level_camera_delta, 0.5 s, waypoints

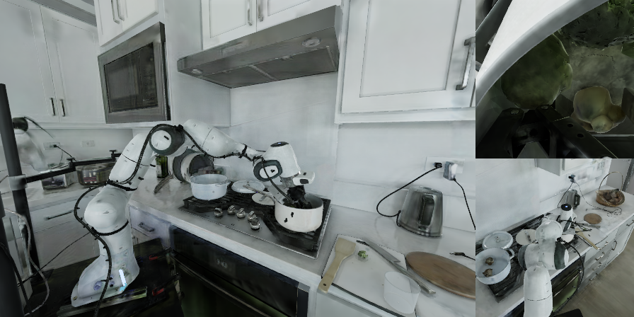R 292 377 715, 37 93 6, -16 0 99, 63. Camera 459, 0 16 99, 100 1 0

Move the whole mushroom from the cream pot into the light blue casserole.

R491500501500499500501
